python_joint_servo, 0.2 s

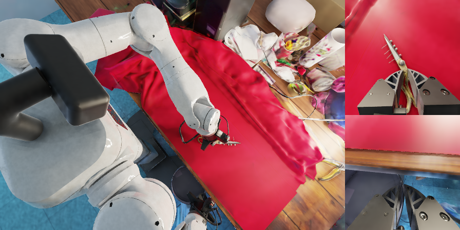R joints 12 56 -67 -116 35 16 6, 114 -384 -74, 50 4 -87, 8 -100 0, 4. L joints 15 -92 20 -88 -104 38 31, 307 -218 17, 16 -41 -90, -93 -36 -1, 19. Camera 107 -161 758, 16 21 -96, 78 -62 0
right.servo_j([0.207, 0.980, -1.165, -2.025, 0.605, 0.285, 0.101])
right.gripper.move(0.004)
left.servo_j([0.257, -1.608, 0.358, -1.529, -1.815, 0.658, 0.549])
left.gripper.move(0.019)

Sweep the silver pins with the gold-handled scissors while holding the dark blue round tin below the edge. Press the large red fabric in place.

right.gripper.move(0.000)
left.servo_j([0.177, -1.624, 0.421, -1.470, -1.610, 0.679, 0.235])
left.gripper.move(0.000)
